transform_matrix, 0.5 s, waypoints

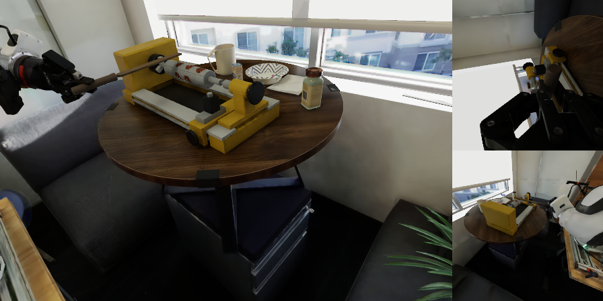R 396 51 168, 46 -86 -22, 1 25 -97, 20. Camera 218 -588 370, 54 59 -60, 67 -73 -11
matrix: -0.888 0.006 0.459 0.396 -0.443 0.247 -0.862 0.051 -0.119 -0.969 -0.217 0.168; gripper: 0.020

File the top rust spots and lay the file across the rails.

matrix: -0.888 0.005 0.459 0.400 -0.442 0.264 -0.857 0.050 -0.125 -0.964 -0.232 0.155; gripper: 0.000
